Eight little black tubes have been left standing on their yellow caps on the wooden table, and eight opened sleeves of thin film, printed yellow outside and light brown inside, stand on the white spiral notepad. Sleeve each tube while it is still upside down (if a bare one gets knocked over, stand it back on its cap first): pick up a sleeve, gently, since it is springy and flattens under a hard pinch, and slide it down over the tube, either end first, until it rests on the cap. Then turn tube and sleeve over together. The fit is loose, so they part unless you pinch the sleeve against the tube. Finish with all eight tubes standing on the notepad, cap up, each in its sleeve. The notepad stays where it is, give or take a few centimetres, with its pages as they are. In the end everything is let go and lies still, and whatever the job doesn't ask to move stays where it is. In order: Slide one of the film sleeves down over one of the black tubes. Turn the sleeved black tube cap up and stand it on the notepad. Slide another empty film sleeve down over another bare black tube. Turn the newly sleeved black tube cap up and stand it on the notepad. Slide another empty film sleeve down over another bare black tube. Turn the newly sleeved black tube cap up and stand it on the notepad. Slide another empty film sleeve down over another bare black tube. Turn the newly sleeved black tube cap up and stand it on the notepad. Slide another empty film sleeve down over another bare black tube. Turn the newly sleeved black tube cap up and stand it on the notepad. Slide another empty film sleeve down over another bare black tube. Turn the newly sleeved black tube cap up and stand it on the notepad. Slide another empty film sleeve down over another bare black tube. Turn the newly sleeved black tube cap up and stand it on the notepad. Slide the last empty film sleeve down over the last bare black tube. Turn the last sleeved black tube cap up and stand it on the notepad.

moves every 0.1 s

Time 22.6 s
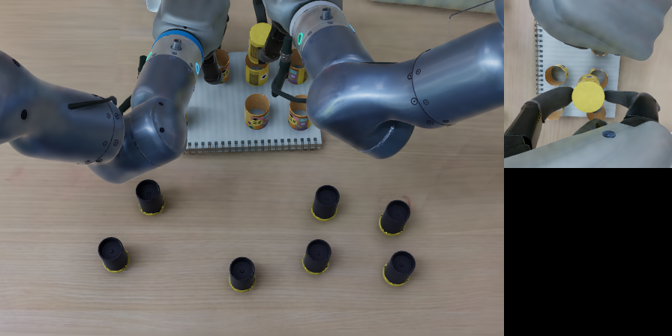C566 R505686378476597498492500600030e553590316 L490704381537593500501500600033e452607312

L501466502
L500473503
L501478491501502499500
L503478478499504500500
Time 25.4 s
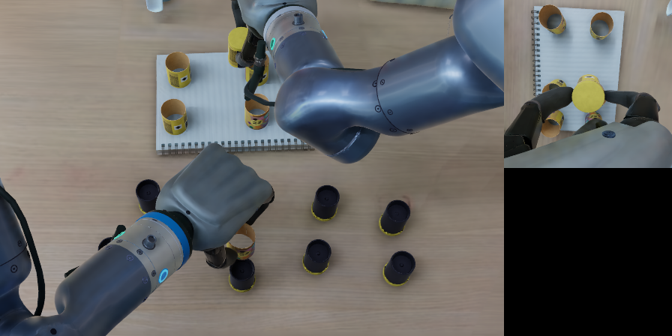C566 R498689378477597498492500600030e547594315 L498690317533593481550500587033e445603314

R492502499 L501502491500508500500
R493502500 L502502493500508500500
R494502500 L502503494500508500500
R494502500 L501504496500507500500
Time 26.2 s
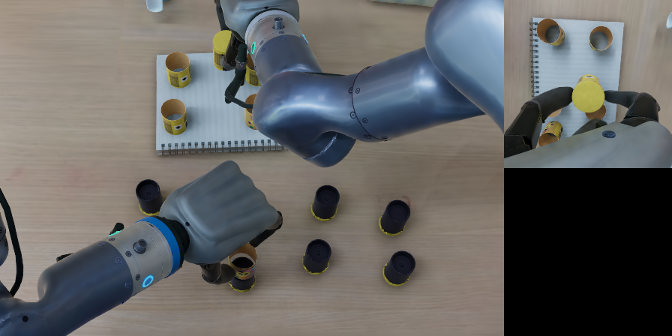C566 R494690378477597498492500600030e543596314 L498693313528592474567500574033e445600315

R494501499 L501505499501508500500
R496501499 L501503500501505500500
R498500500 L501501500
hold
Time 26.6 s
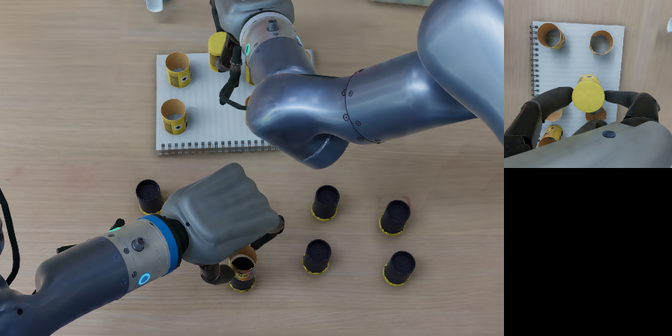C566 R493691378477597498492500600030e542596314 L498694313527593474571500571033e445599315

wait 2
R500506500 L500503499
R500513500498500500500 L499505499
R500524498 L499506499
R501530499 L500505500
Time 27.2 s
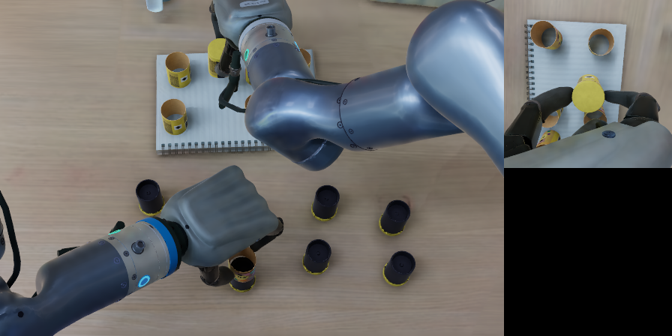C566 R492695379476597497492502600030e541600313 L498695313527593474571500571033e445601315

R501528498 L500504499
R500522498 L500504499
R501513500 L500506499
R501509499 L500508500
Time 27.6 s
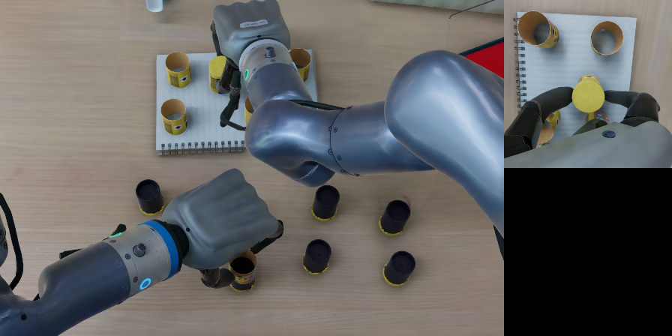C566 R492704378476597496492502600030e539609309 L498697313527593474571499571033e445602314

R501503500 L500512500
L500515499
R500500500500500500523 L500517499
R501500500500500500523 L500517499
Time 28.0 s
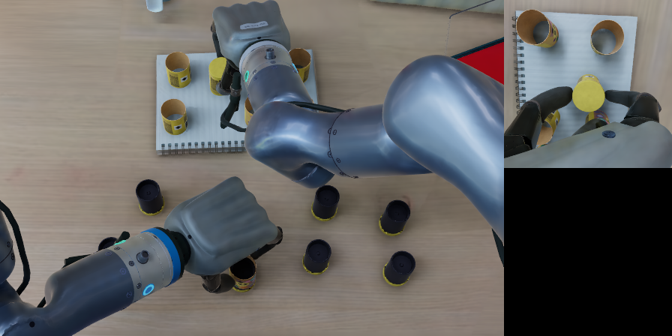C566 R492705378476597496492502600037e539609308 L498704313527593474571500571033e444607312

R501500500500500500512 L500513499
L500509499e492509495
R500496501 L500505499501500500495e491506497
R500492501 L499503499500500500495
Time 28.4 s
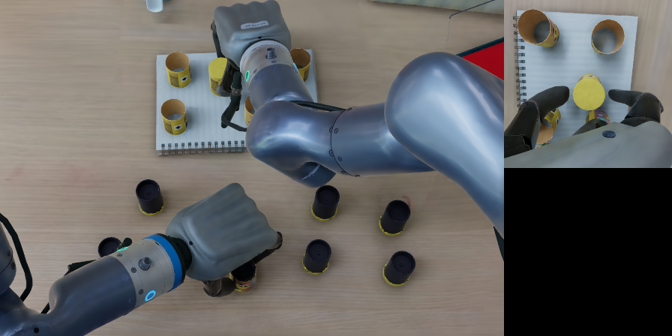C566 R493704378477597496492502600041e540608309 L498707313527593474571499571031e442610311

R500483501
R500475500 L499501500
R506469498501501506510 L499497500
R512466496501502511510 L499493500
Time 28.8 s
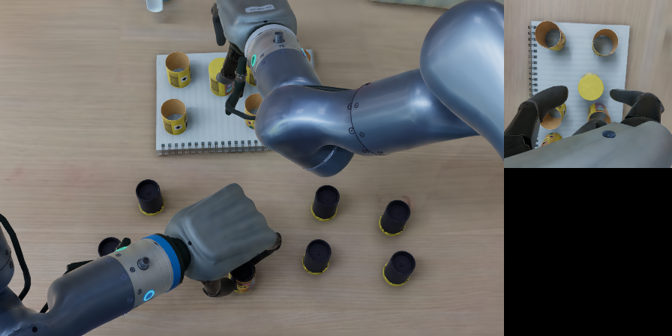C566 R493696377473596496492502600044e544601313 L498706313527593474571499570031e442610311

R515474496500501509507 L500492501
R516473489500501511500 L501485502497496494500e483496501
R519471479500502514500 L501477503494492488500e473496499
R521475474500503514500 L500475504492491485500
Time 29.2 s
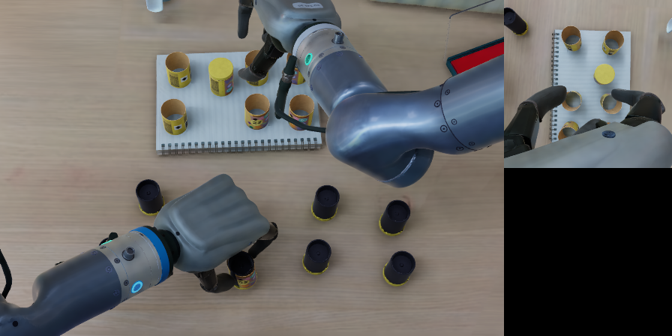C566 R499685372457590497494501600047e560594316 L498701312535589471567498574031e436608311

R519480473500503514500 L500477505493492486500
R512489480500502510500 L499484505496495491500
R513490480500502510500 L500484505495494490500
R514488474500503513500 L500479506493492487500
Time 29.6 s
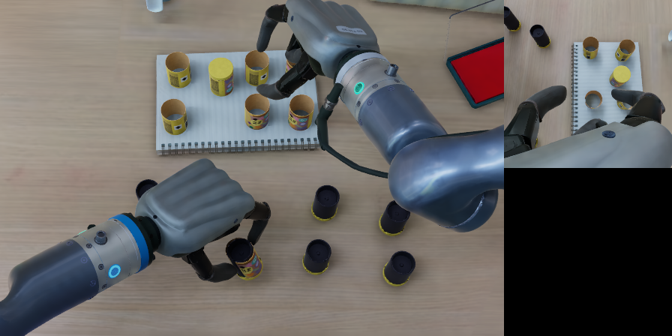C566 R506678362439579499499500600047e575596312 L498693314555576466557495582031e429606311

R512493481500502508500 L499485506496495492500
R510493482499502509500 L500485508496495491500
R512489477499503513500 L501480509493492486500
R516491474498504515500 L498478514493491485500
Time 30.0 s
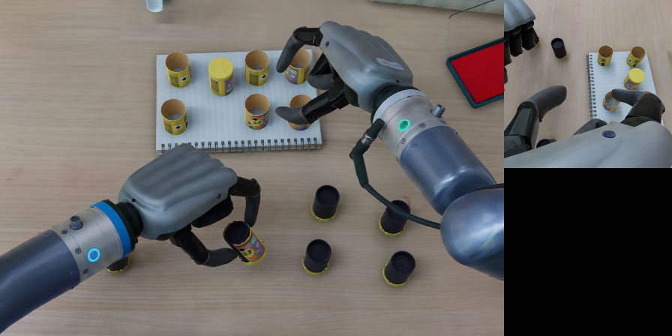C566 R510675354429570500502501600048e584599307 L498687316568565466550495587031e424605310

R513490476498503515500 L499478515492491485500
R511492480498503514500 L498479517493491486500
R509493482498503515500 L498480518493491485500
R506493484498503515500 L498481519492491485500
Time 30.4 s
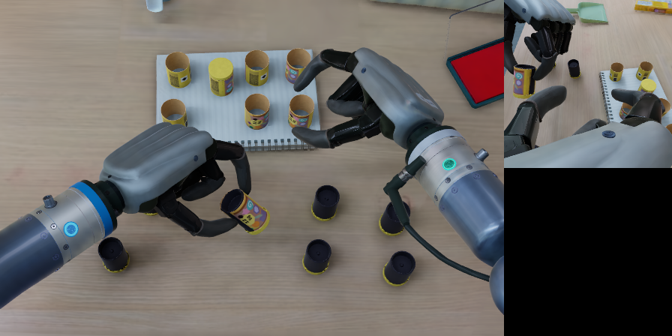C566 R514670345413550503506506600048e594604298 L497678323586541469535497594031e419605307

R504495485497503514500e509510486 L498482519493491486500
R501495488496503514500e506510488 L499483518493491486500
R500496490496502514500 L499484517492491485500
R498496492496502515500 L499485516492491485500
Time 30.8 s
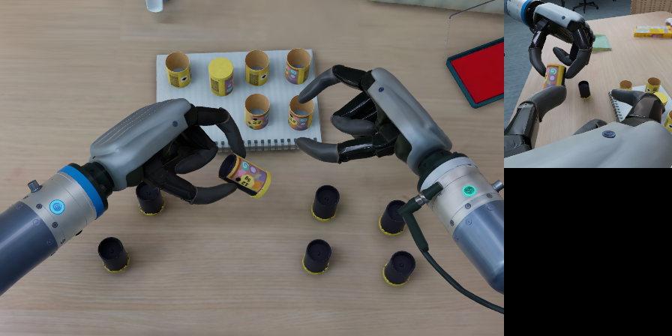C566 R514667340405530504508513599048e597608293 L496672330595519477523504597031e416606305

R497498493497502514500 L499487514492491485500
R496498494496501514500 L499488513492491485500
R496499495496501514500 L499490511493491486500
R497500498498500508500 L499493507496494491500
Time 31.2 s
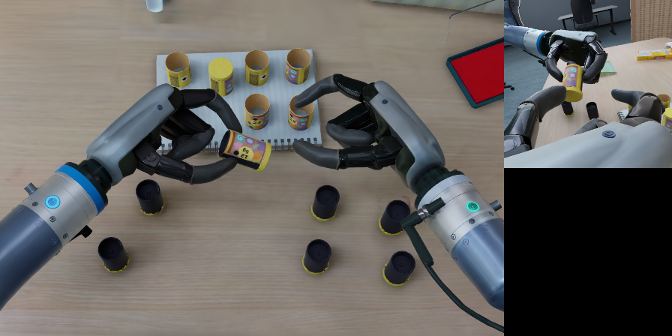C566 R513666339401511505507520598048e598613289 L496669334599498487513511599031e414610302

R496501498498500508500 L499494506496494491500
R496499498497501510500 L499493508495493489500
R496501497497500508500 L500495506495494491500
R496500498497500510500 L499495506494493490500
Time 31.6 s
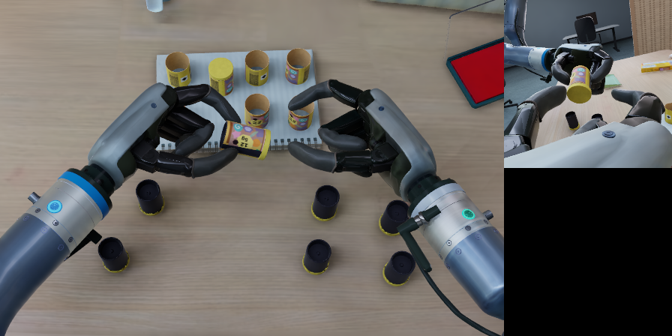C566 R512666338400497506505524597048e596616287 L496667336599484496506518598031e414614300

R496499499496500513500 L499494506492492486500
R496501498498500508500 L499496504495494491500
R496501499498500508500 L499497504496494492500e498511489
R495499499497500513500 L499496505493492487500
